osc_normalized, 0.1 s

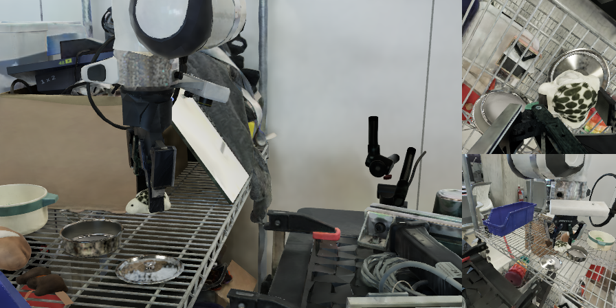R 540 -79 98, 2 -2 -100, -65 76 -3, 53. Camera 217 679 368, 25 -94 -24, -97 -26 0

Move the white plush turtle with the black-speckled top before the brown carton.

[0.000, -0.074, -0.005, 0.000, -0.001, -0.032, 0.70]
